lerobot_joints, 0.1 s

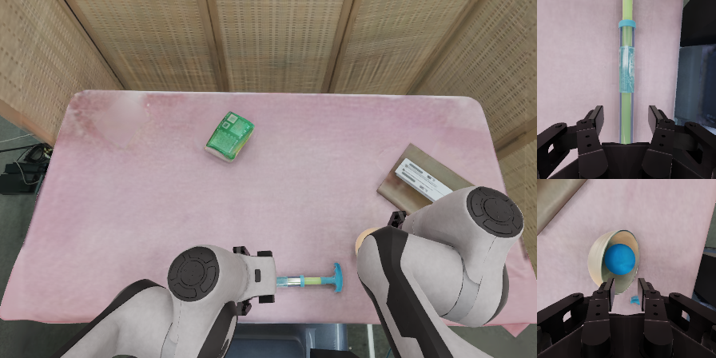R joints -22 -22 16 -162 10 139 22, 355 -292 164, 0 1 -100, -99 -15 0, 27. L joints -20 -20 -24 -169 -32 154 24, 264 27 120, 2 -16 -99, -99 -12 0, 50. Camera 240 -21 856, 35 2 -94, 7 -100 0
{"right_j1.pos": -21.7, "right_j2.pos": -22.3, "right_j3.pos": 16.1, "right_j4.pos": -161.5, "right_j5.pos": 9.9, "right_j6.pos": 139.3, "right_j7.pos": 22.2, "right_grip.pos": 32, "left_j1.pos": -20.4, "left_j2.pos": -20.3, "left_j3.pos": -23.6, "left_j4.pos": -169.0, "left_j5.pos": -32.2, "left_j6.pos": 153.7, "left_j7.pos": 24.3, "left_grip.pos": 59}

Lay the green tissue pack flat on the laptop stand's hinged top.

{"right_j1.pos": -23.3, "right_j2.pos": -17.6, "right_j3.pos": 16.8, "right_j4.pos": -161.6, "right_j5.pos": 8.6, "right_j6.pos": 144.3, "right_j7.pos": 24.8, "right_grip.pos": 5, "left_j1.pos": -20.4, "left_j2.pos": -20.3, "left_j3.pos": -23.6, "left_j4.pos": -169.0, "left_j5.pos": -32.3, "left_j6.pos": 153.6, "left_j7.pos": 24.4, "left_grip.pos": 59}
